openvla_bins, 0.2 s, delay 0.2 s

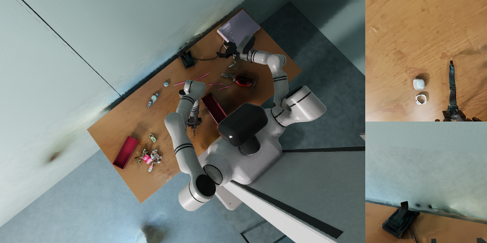R 219 -398 1162, -65 -39 65, 59 -80 10, 64. L 61 27 1183, 5 54 84, 99 -12 1, 16. Camera 1213, 0 -16 -99

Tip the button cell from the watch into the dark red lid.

128 128 128 128 128 128 255 136 122 119 151 136 144 47
